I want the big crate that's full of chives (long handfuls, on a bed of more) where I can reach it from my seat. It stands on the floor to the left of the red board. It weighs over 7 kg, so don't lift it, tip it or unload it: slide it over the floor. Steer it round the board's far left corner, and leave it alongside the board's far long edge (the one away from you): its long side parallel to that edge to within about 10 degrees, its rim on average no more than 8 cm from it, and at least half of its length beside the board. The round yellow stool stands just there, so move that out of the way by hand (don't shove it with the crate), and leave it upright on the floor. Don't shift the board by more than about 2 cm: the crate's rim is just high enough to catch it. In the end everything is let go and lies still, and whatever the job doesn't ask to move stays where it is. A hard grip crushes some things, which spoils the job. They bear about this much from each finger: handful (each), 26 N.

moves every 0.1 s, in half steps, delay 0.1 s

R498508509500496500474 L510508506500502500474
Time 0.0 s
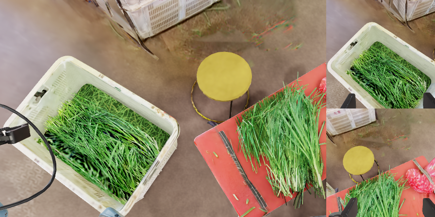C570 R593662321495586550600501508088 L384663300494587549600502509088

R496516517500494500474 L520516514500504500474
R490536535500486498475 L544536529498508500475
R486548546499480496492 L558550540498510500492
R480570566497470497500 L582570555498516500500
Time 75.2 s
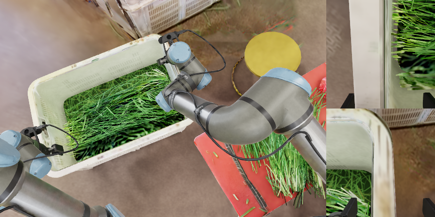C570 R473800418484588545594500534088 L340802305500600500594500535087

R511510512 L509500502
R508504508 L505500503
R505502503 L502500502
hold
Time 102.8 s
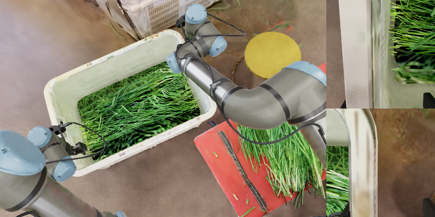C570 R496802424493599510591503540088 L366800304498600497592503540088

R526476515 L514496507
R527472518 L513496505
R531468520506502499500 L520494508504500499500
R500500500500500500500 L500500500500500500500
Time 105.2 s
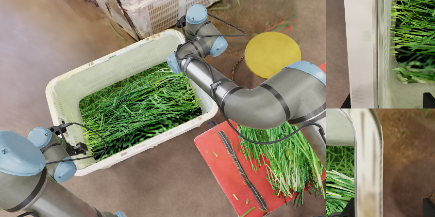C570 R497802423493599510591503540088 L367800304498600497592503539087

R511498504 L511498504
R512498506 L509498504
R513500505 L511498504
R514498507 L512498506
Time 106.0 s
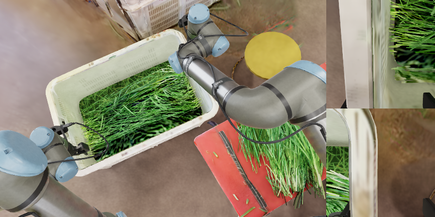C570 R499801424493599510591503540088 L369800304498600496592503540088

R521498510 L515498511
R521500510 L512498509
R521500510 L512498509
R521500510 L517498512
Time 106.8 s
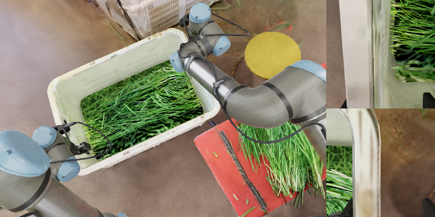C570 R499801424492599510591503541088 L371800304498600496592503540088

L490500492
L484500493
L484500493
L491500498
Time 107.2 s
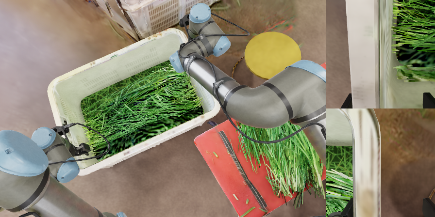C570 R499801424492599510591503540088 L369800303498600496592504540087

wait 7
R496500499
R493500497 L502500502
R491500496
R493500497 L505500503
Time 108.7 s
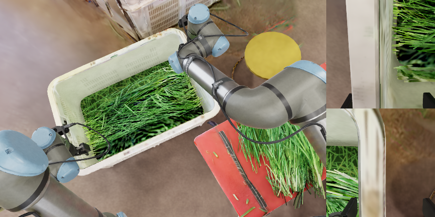C570 R498801424492599510591503540088 L370800303498600496592504540087

R511498504 L507496505
R509498504 L507494505
R509498504 L507496505502500500500
R509500504 L507496505
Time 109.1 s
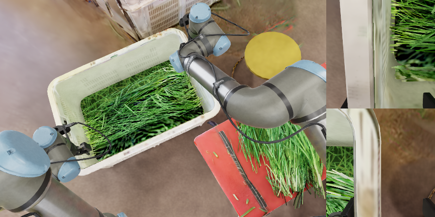C570 R500801424492599510591503540088 L371800304498600496592504540087

R509500504 L509498504
R509500504 L510498506
R509500504 L510496506
R511498504 L510496508
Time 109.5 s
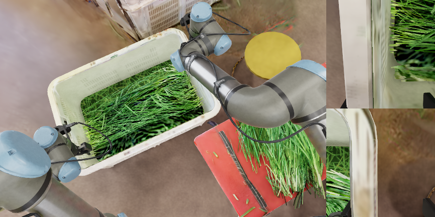C570 R500801425492599510591503541088 L371800303498600496591504540088

R513498505 L510496508
R513498505 L510496508
R516498507 L510496508503502497500
R516498507502502498500 L510496508
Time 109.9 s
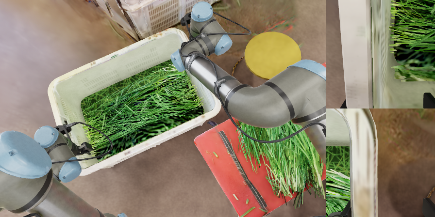C570 R501800425492599510591503541088 L372799304497600496592504540088

R516498507 L510496508
R518498508 L514496509
R516498509 L512498508
R516498509 L512496509
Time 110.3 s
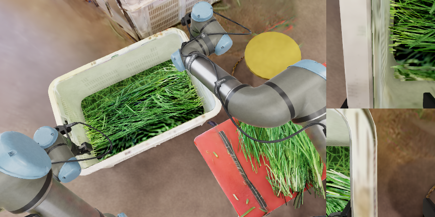C570 R501800425492599510591503540088 L372799304498600496592503540087

R518498508 L517496512
R518498508 L513496511
R518498508 L515494513
R516498507 L510496510
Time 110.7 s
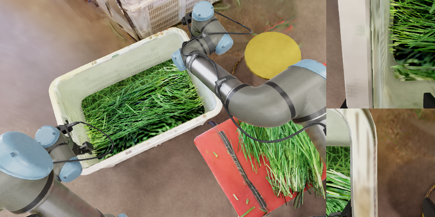C570 R502800425493599511591502540088 L373799304498600496592503540088

R520498508 L515494513
R520498508 L513494513506500499500
R527496512 L518492516
R527496510 L514494515505502497500
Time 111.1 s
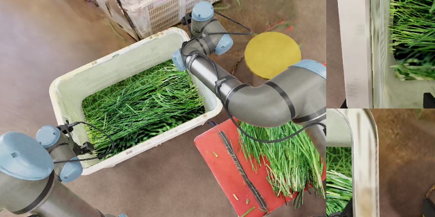C570 R502800426493599511591503540088 L374799304498600496592503540088

R525496513503502497500 L520492518
R527494512 L516494515
R500500500500500500500 L500500500500500500500
R500500500 L500500500
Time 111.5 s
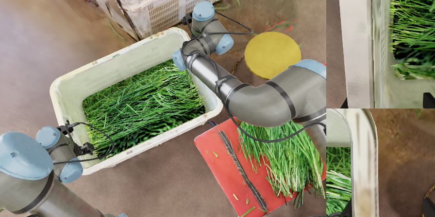C570 R502800426493599511592502540088 L374799303498600496592503540087

R491502496 L503500503
R493502497
R495504497
R500504500
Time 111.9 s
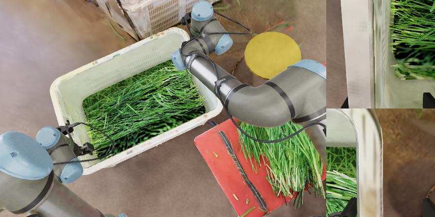C570 R501800425492599511591503540088 L374799303498600496592503540087

R500506498
R500506498
R502506498
R502506498
R502504500
hold
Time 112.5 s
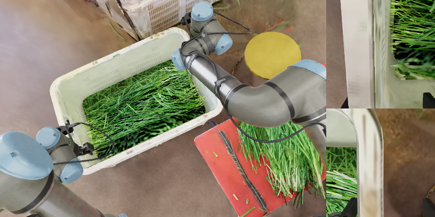C570 R501800425492599510591503540088 L374799303498600496592503540087

hold
hold
hold
R500508502506502499500 L495508505503502497500
R500516502509504496500 L490516510507502496500
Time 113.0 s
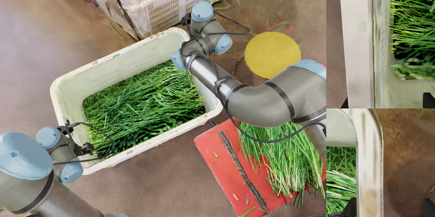C570 R501801425492599511591503540088 L374800303498600497592503540087

R502514502507504496500 L492514510505502497500
R502500502 L497506505
R507498503 L502500502
R509498504 L504500499
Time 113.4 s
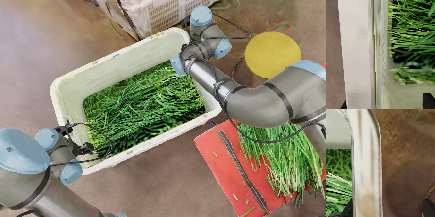C570 R502803426494599514592500539088 L373802305500600499592500539087

R509494504 L506498501
R507494505 L506498501
R509492504 L507496503
R512490508 L509496502
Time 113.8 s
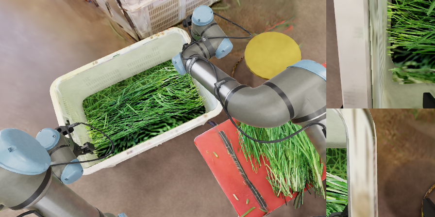C570 R503803426494599514592500539088 L374801305500600499592501539087

R515488511 L512494506
R518486514 L514494507
R520484518 L518494508
R522486517 L519494510
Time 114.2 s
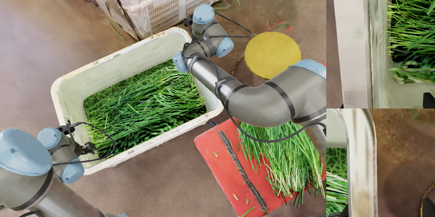C570 R504803426494599513592500539088 L376801305500600499592501539088

R530482522 L525492511
R532480523 L528490516
R545462537 L535488517
R500500500500500500500 L500500500500500500500
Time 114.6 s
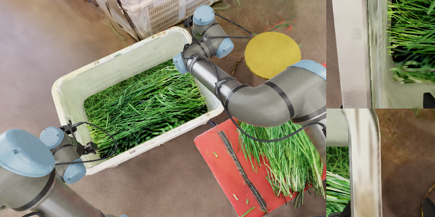C570 R505804426494599512592501540088 L377801304499600498592502539087

R500500500
R512492506 L481504490
R509492504 L475506487
R500494502 L477506489
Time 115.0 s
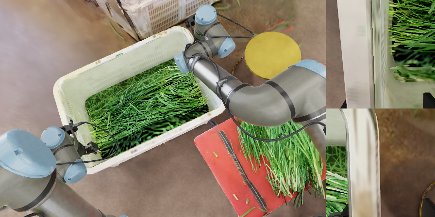C570 R506805426494599512592501539088 L377801304499600498592502539087

R498494502 L493502495
R498494502
R498496502
hold
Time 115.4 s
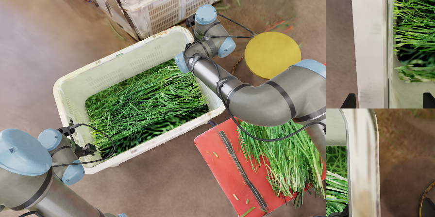C570 R506805426494599512592501539088 L375801303499600498592501539087

hold
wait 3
R493500497500498498490 L500500500500500500490
R488500494500498498490 L500500500500500500490
R484500491498500498490 L500500500500500500490
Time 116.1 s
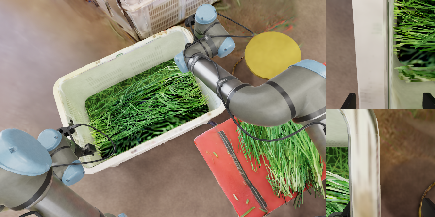C570 R505804426494599512592500540082 L375802303499600498592501539082

R486504491
R492502494 L500498500
R499506496 L502498502
R506504499 L504496501
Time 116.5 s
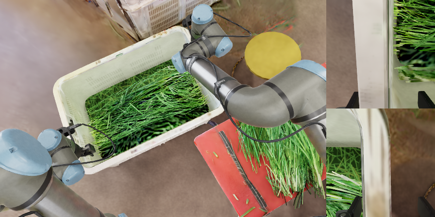C570 R503803426494599512592500539078 L375801303499600498592501539077

R508502500 L507496503
R513502501 L509496504
R513500503500498500500 L513496505
R515498505 L515496505
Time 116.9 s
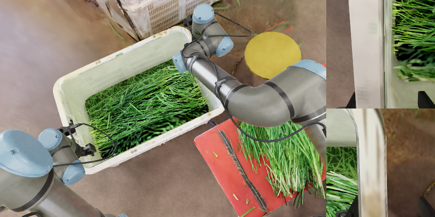C570 R504803426495599512592500540078 L377801303499600498592501539077

R515498505 L516496507
R517500504 L518498506
R522500507 L520498508
R525500509 L521498512
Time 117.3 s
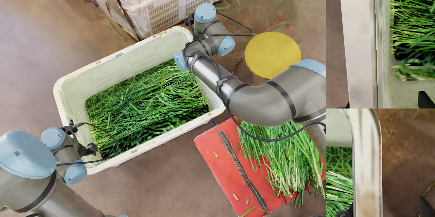C570 R505803427494599512591501541078 L378801303499600497592502540077

R527500510 L530496514
R533500511 L532496515
R531500511 L532496515504498499500
R540500511 L541496519
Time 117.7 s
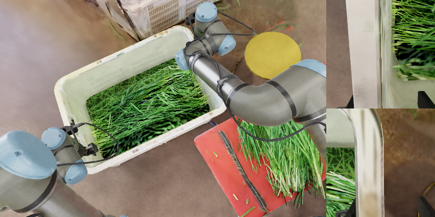C570 R508802428493599512591501541078 L381800304499600497592502540077

R527500508 L528496514
R533502509 L543496519
R500500500500500500500 L500500500500500500500
R500500500
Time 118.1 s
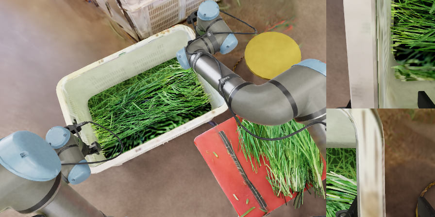C570 R509802429493599512591501541078 L383800304498600498591503541077

R485500495 L483500496
R488502494 L487502497
L489500498
hold
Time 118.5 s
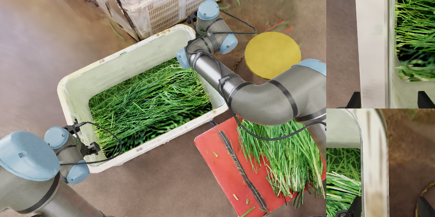C570 R508802429493599512591501541078 L381800304498600497591503541077

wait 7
R498502498 L500502500
R496502499 L500504500
R495500497 L500508500
L502508500
R502500500 L502506502
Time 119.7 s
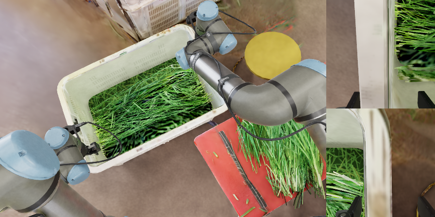C570 R507802428493599512591501541078 L381801304498600498591503541077

R505496503 L504502501
R507494505 L504500501
R510494506 L506498501
R512492508 L511496502
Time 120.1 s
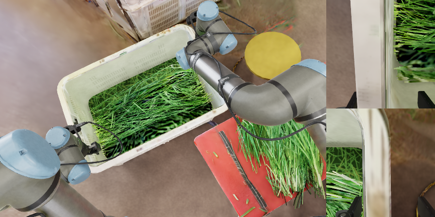C570 R508802428494599512591501541078 L382801304498600498591503541077

R512490509 L511496504
R516490509 L513496505
R516490509 L516498507
R516492509 L518498508
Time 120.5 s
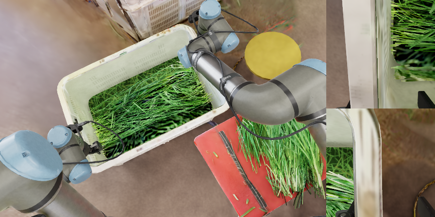C570 R510802429493599512591501541078 L384800305498600497591503541077

R521494512 L519498510
R521494512 L519496512
R526492515 L529496518504500499500
R500500500500500500500 L500500500500500500500
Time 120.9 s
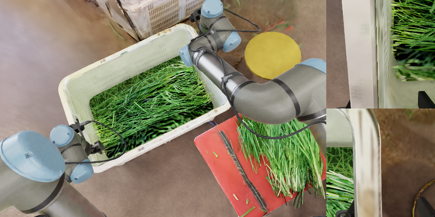C570 R511802429493599511591502542078 L385800305497600497591504541077

R500500500
L487504495
L482506492
L484506491
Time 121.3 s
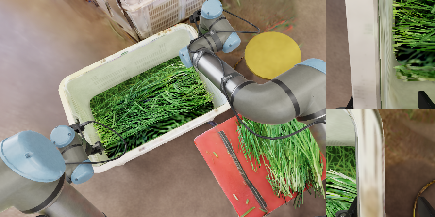C570 R510802429493599511591502541078 L384800304497600497591504541077

L495502495
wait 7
R496500499
R493500497 L502502500
R491500496 L504504501
